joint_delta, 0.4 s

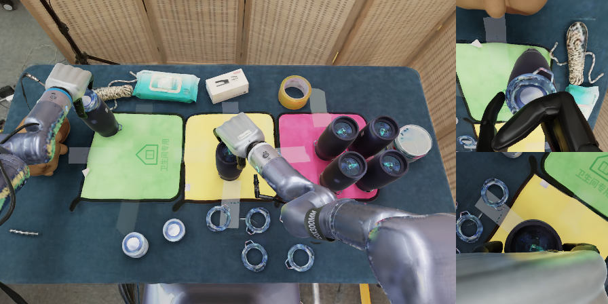R joints 100 -74 -14 -87 -23 35 -13, 490 -19 172, -15 20 -97, 80 60 0, 77, tips -10 84 131, -20 147 143, -27 81 91, -40 84 74, -56 80 64. L joints -78 -76 22 -44 14 10 24, 625 374 175, 0 -13 -99, 100 2 0, 79, tips 21 79 134, 33 144 144, 34 79 85, 49 83 74, 61 81 59. Camera 229 -18 865, 35 1 -94, 3 -100 0

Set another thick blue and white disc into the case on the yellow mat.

R512600493387519518503507t500501499i500500500 L527621393361613509517507t500500500i500500500
